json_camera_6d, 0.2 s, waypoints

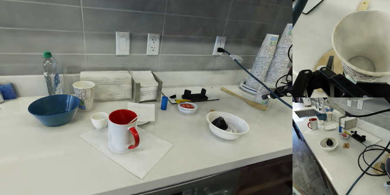R 644 -11 920, -65 27 71, 66 -25 71, 84. Camera 395, 8 -90 -44
{"arm": {"position": [0.644, -0.011, 0.920], "rotation": [-0.365, -0.931, 0.013, 0.663, -0.250, 0.706], "gripper": 0.084}}

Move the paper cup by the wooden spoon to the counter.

{"arm": {"position": [0.647, -0.006, 0.926], "rotation": [-0.398, -0.917, 0.014, 0.664, -0.278, 0.694], "gripper": 0.078}}
